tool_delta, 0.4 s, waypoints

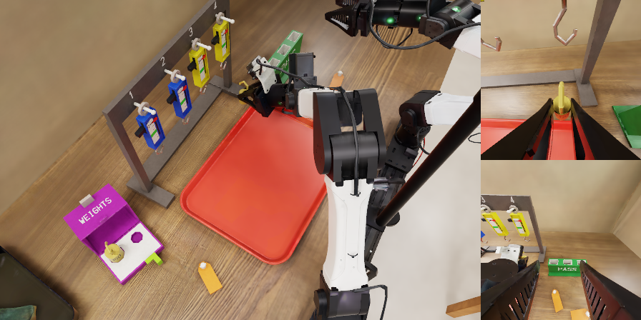R 215 507 701, -82 30 49, 51 -3 86, 57. L 12 707 624, -78 44 44, 52 6 85, 24. Camera 794, 0 86 51, 100 0 0

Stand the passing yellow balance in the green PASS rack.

R499372578502499502501 L506331507487502526496
